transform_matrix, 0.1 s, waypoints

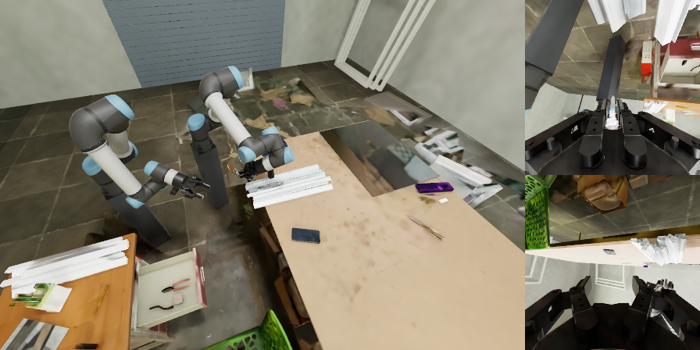R 494 79 481, 77 54 -33, -60 79 -12, 61. L 523 294 486, -56 -62 -55, 81 -57 -17, 15. Camera 1158 -75 1336, -50 41 -76, 63 78 0
right matrix: -0.196 -0.602 0.774 0.494 -0.288 0.790 0.541 0.079 -0.937 -0.117 -0.329 0.481; gripper: 0.061
left matrix: 0.202 0.806 -0.556 0.523 0.538 -0.566 -0.625 0.294 -0.818 -0.173 -0.548 0.486; gripper: 0.015

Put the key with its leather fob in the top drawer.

right matrix: -0.044 -0.704 0.709 0.461 -0.054 0.710 0.702 0.135 -0.998 -0.007 -0.069 0.533; gripper: 0.066
left matrix: 0.043 0.790 -0.611 0.531 0.561 -0.525 -0.640 0.239 -0.827 -0.315 -0.466 0.480; gripper: 0.000
